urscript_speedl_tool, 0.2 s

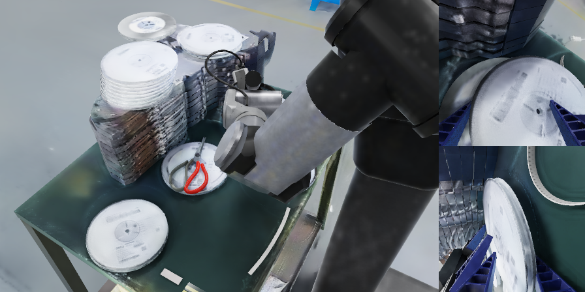R 180 705 855, -88 47 8, 47 88 -5, 44. L 87 698 860, 7 63 77, 96 -24 11, 101. Camera 733, -1 70 72, 100 1 0

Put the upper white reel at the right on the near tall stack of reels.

speedl(in_tool([0.000, 0.000, 0.000, 0.00, 0.00, 0.00]), a=5) # right
rq_move(147) # right
speedl(in_tool([-0.002, 0.001, 0.002, 0.00, 0.00, 0.00]), a=5) # left
rq_move(7) # left
